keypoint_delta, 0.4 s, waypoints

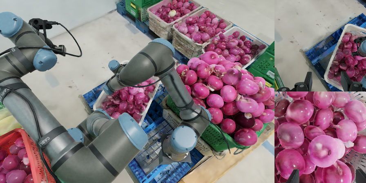R -78 1133 731, 30 95 13, 94 -32 16, 88. L -395 586 554, 0 89 46, 100 -1 2, 50. Camera 1496, -1 87 50, 100 1 0

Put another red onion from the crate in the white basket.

R644326526487496445481518490 L500500500496500500505500500
